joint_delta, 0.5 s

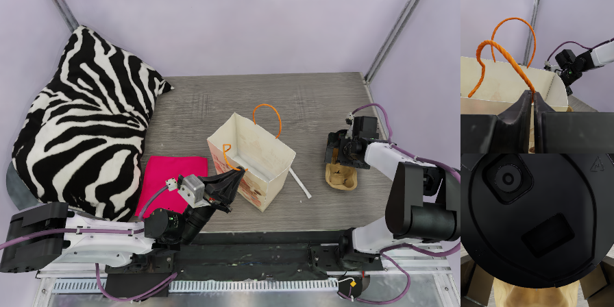R joints -9 88 44 -16 2 3, 317 -356 41, 49 -10 -87, -20 -98 0, 86. L joints -80 65 17 77 -35 4, 156 9 301, 70 -61 38, -71 -67 21, 3. Camera -110 15 856, 50 2 -87, -1 -100 -3

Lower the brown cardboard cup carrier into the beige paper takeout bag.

R501501500502502501501 L500499500492507498497
